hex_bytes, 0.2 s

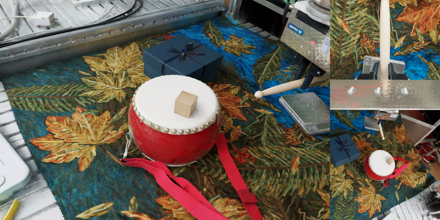R 307 327 470, 0 100 -1, -42 0 91, 15. Camera 445, 4 67 74, 100 -6 0

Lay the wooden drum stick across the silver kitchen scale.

65F8169388018028D7FFF
